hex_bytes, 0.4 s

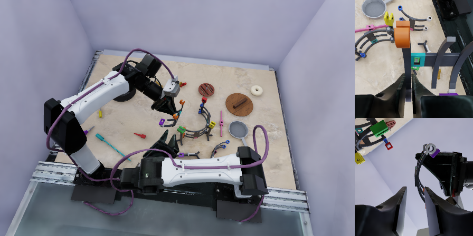R -17 612 254, 6 51 86, -79 -51 35, 27. L 2 636 368, 81 48 -35, -36 -6 -93, 9. Camera 864, 2 88 47, 100 -2 0

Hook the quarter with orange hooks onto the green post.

8158047EC7F58097F7AE980B8028087F8813801FFF
